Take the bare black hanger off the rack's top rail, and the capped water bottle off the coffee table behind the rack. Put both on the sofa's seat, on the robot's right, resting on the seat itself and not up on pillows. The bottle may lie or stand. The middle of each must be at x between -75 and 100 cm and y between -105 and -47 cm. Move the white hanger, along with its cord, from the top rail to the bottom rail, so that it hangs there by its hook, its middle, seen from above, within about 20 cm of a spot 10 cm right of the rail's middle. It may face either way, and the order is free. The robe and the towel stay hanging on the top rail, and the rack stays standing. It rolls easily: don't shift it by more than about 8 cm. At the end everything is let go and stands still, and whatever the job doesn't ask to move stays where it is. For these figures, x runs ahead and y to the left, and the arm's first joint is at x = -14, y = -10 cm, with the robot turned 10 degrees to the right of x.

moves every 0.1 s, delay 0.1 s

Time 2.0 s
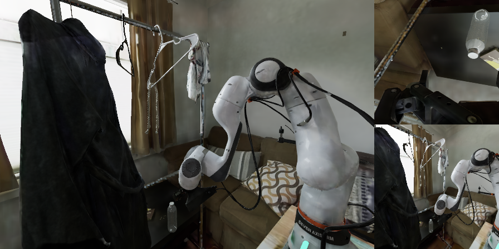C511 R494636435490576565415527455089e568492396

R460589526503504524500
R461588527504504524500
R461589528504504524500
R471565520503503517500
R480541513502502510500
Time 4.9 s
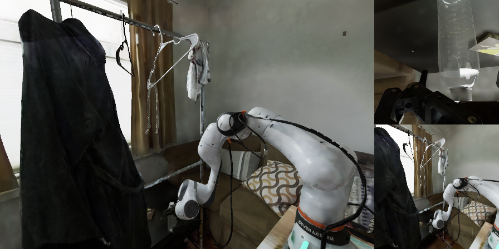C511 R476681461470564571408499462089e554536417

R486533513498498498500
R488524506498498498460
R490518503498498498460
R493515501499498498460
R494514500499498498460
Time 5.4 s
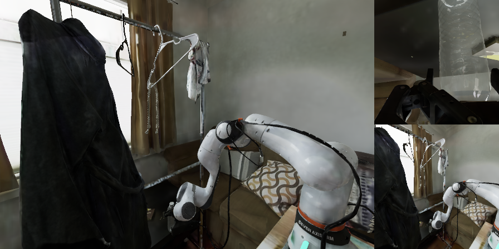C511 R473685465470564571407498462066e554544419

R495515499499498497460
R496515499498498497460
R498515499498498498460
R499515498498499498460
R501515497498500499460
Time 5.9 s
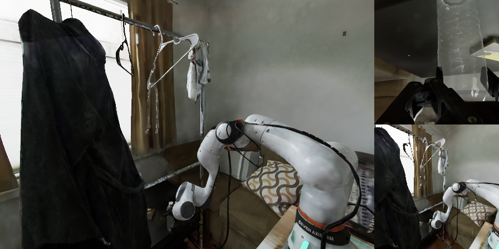C511 R472685465470564570408500460055e554545419

R502515496
R503515496
R503515496
R503515495
R505505493
R508494491
R517487483
R526481474
R536477466e515460505
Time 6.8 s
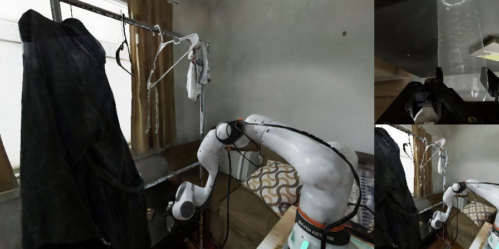C511 R473685463469565570408500460055e555544420

R543474462e518456506
R536474473
R526474485
R515473497503501502490
R507471504504501503490
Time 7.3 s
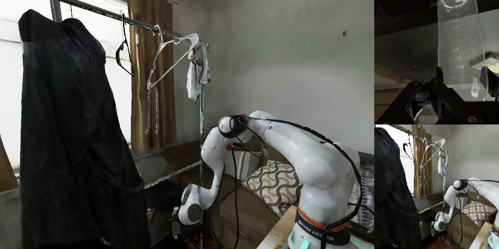C511 R482685453472569567408501460055e558538421

R503473504504500502490
R502480501
R502488498
R502495497
R501501498
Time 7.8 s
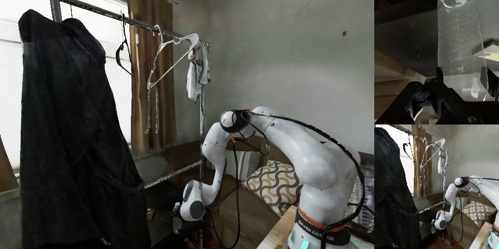C511 R483678454470566569408500461055e559533421

R499504499
R498504501
R497504501
R497504501
R497504501
R497504501
R497504501
R498504501
R499504501
R500503501
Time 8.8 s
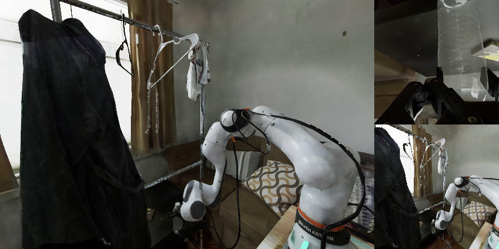C511 R483678454470566569408500460055e559532421

R500502501
hold
hold
hold
hold
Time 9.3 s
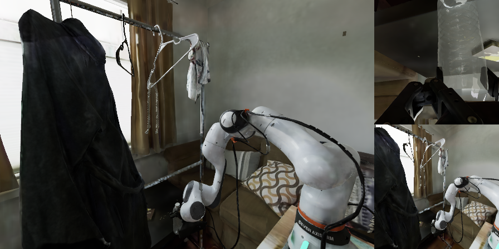C511 R483679454470566569408500461055e559532421

hold
R513485512500509500490
R525470524500519500490
R543454535499527500490
R554442539499530500490
R567437538499528500490e542444505
R578437535499526500490e548441503
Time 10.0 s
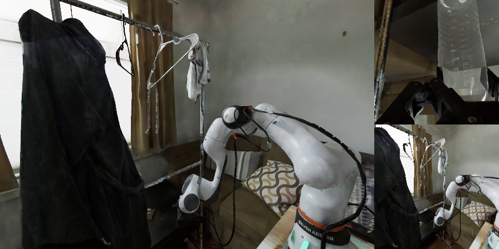C511 R494668467490565576401500487055e564525421

R586442530498522499490
R592447526498519499490
R593450522498516499490
R591451519498515500490
R589453518498514501490
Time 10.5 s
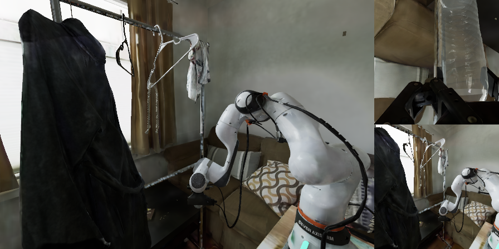C511 R523652482509565576401501511054e579510422

R588454520498513501490
R585461528499512501490
R583468535499511501490
R571485546499508501490e538489500
R560499556499504501490e535506512
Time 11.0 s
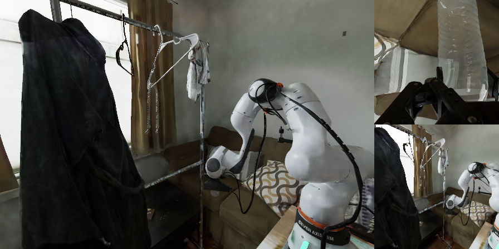C511 R554641496520564574403501526054e593501420

R542519565498499501490
R527536572497496501490
R512552576497493501490
R502563577497492501490
R497569578497491501490
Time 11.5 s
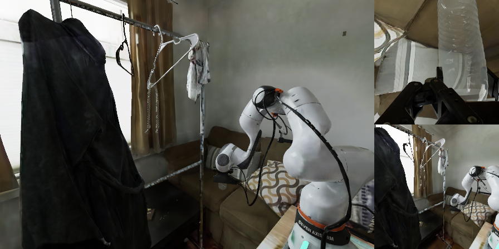C511 R568648521518564575403501523054e602511428

R496570580497491501490
R497570580498491501490
R498569581498491502490
R498568564499493502490
R499568548499495502490
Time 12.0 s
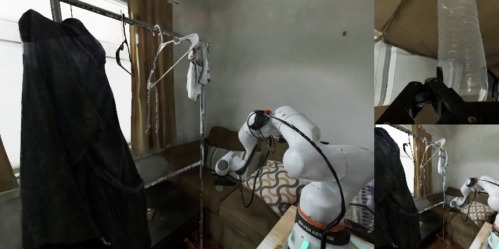C511 R568670546511565575401501514054e603540438

R499555529499496501490
R497542517499497501490
R495525511
R495513509
R495505507
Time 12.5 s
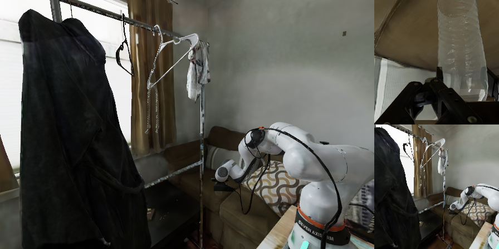C511 R568684553510565575401501512055e602560439

R497507502
R499506501
R500505500
R500505500
R500505499
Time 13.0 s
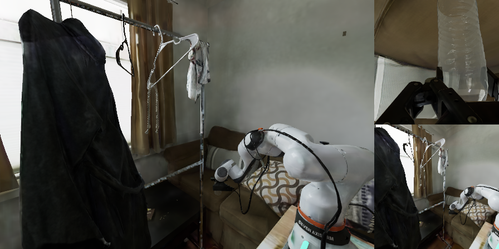C511 R567685554509565576401501511054e602562439

R500505499
R501505498
R501505498
R501505497
R501505497
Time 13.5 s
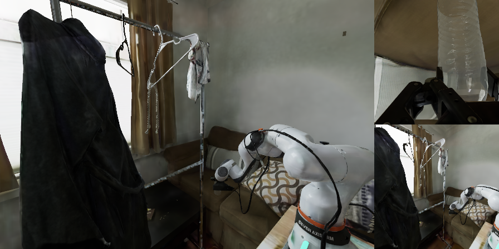C511 R567685554508565575401500510054e602563438

R501505497
R501505496
R500505496
R500504496500501500535
R500504496500501500535
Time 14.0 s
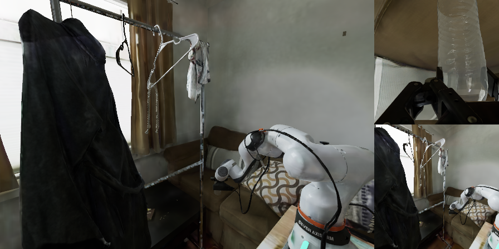C511 R567685554508565575401500510054e602564438

R500504496500501500535
R500501497500501500527
R501495502501501500517
R501490505502501500507
R501490505
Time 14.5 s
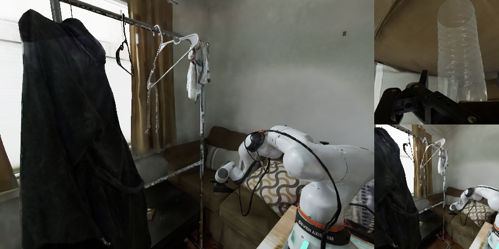C511 R567688552508567574401500510089e602565438

R501491504
R501493502
R501495500
R501498498
R501500497
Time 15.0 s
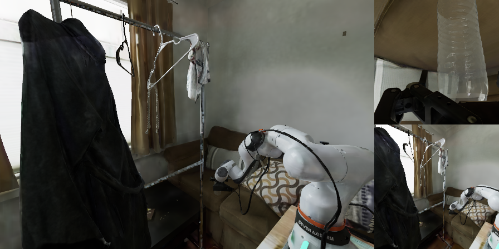C511 R567685554508565575401500511089e602564438

R501501497
R501501497
hold
hold
hold
